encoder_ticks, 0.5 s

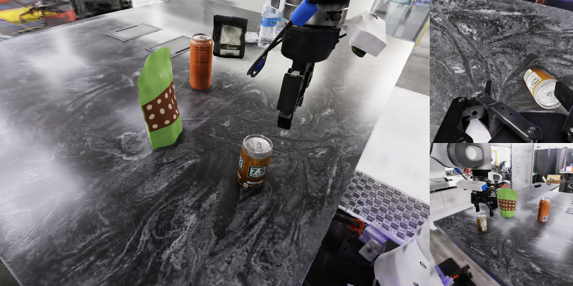R joints 5 -37 0 -146 2 107 -8, 340 37 142, -6 3 -100, -18 98 4, 89. Camera 215 469 425, 43 -63 -65, -80 -60 5
2103,1627,2048,381,2073,3262,1963,89

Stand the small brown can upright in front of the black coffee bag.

2128,1669,2103,400,2099,3309,2034,89
